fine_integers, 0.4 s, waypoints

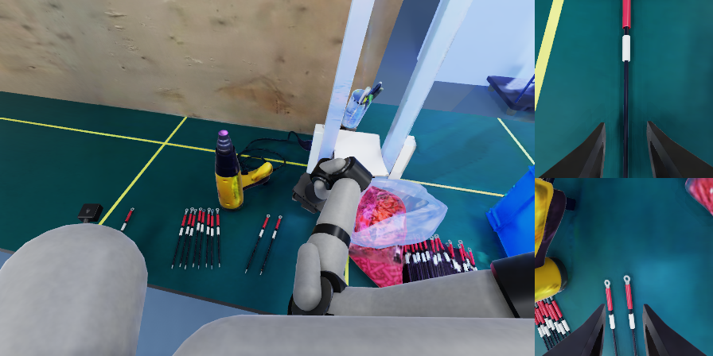R 553 -37 110, 42 31 -85, -37 -80 -48, 29. L 445 495 31, 57 0 -82, 1 -100 1, 33. Base. Camera 66 60 690, 70 -1 -71, 1 -100 2
55334,-3748,10997,-25906,6553,-4775,2949,44532,49457,3061,29946,217,9376,3303,0,0,0

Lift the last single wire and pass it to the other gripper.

55334,-3748,10997,-25906,6553,-4775,2996,44579,48986,2228,29771,-362,9384,3424,0,0,1
